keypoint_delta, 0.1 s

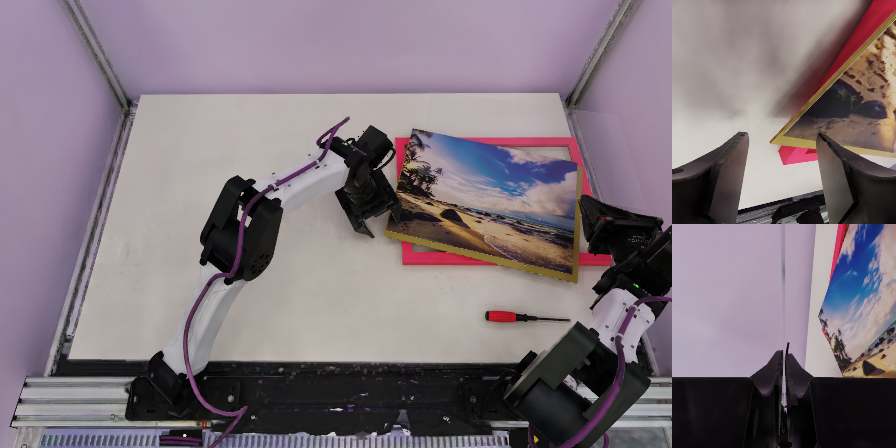R 442 754 479, 7 25 97, -3 97 -25, 1. L 87 925 537, 31 94 13, 87 -33 37, 57. Camera 968, -1 86 50, 100 1 0

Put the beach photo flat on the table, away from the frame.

R500499500500505499500496501 L507507497496502499504498501
